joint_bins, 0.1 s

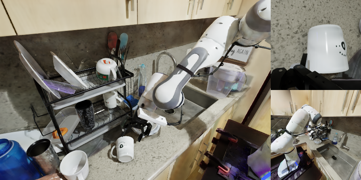R joints -34 39 56 -132 9 170 42, 523 304 100, 9 57 -81, 61 61 50, 87. Camera 221 601 633, 57 -64 -52, -76 -65 -2

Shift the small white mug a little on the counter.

134 129 123 132 127 124 130 255
